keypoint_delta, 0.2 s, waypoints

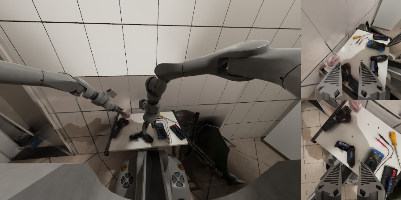R -8 491 441, -10 99 9, 71 1 71, 70. L -215 453 584, 50 79 36, 59 0 -81, 72. Base. Camera 607, 0 50 86, 100 -1 0

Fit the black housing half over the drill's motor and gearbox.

done
